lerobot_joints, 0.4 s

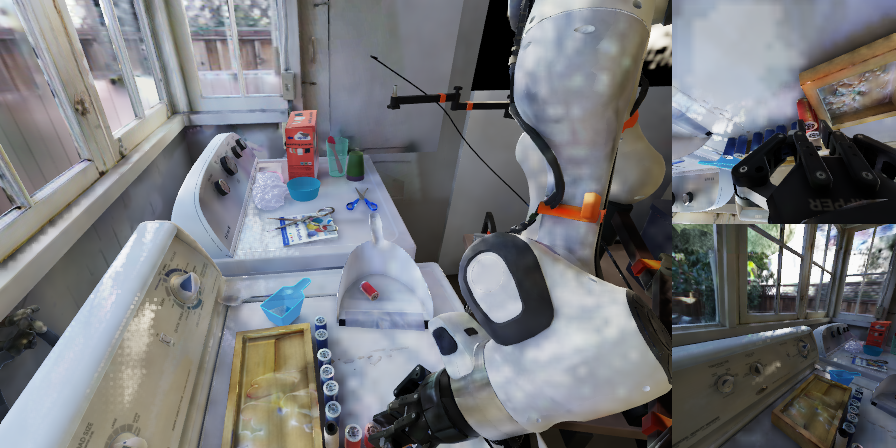R joints 35 18 25 -129 -71 137 126, 357 439 66, 56 -9 -82, 17 99 1, 25. Camera 385 679 558, 12 -83 -54, -99 -15 0
{"j1.pos": 34.8, "j2.pos": 17.9, "j3.pos": 25.2, "j4.pos": -129.4, "j5.pos": -71.2, "j6.pos": 136.6, "j7.pos": 126.2, "grip.pos": 29}

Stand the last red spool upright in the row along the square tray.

{"j1.pos": 34.5, "j2.pos": 12.2, "j3.pos": 27.9, "j4.pos": -132.1, "j5.pos": -63.2, "j6.pos": 130.7, "j7.pos": 101.6, "grip.pos": 50}
